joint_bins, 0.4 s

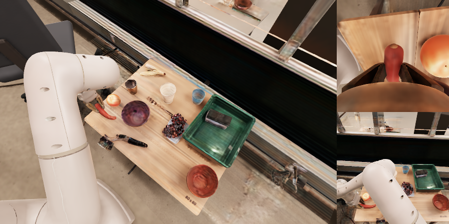R joints 49 52 41 81 -32 82 13, 419 303 56, -3 -38 -93, 100 -8 0, 32. Camera 331 -265 876, 35 29 -89, 64 -77 0

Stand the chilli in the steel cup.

107 99 136 128 136 119 113 0
